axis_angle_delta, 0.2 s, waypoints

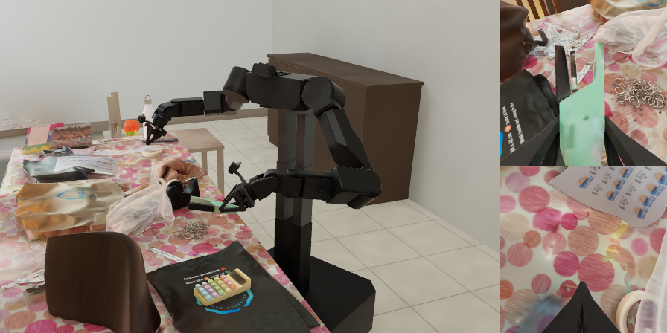R 247 -671 102, 51 -18 -84, -18 -98 10, 0. L 603 178 157, 59 -63 -50, -77 -62 -12, 42. Base. Camera 1556 1134 778, -70 -63 -34, -67 75 0

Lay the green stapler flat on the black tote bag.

right position: -2.3 -2.1 -1.5; rotation: 0.41 0.29 -0.86 4.9
left position: 1.2 2.4 -0.8; rotation: -0.06 0.48 0.88 4.4; gripper: 0.0
base: 0.0 0.0 0.0
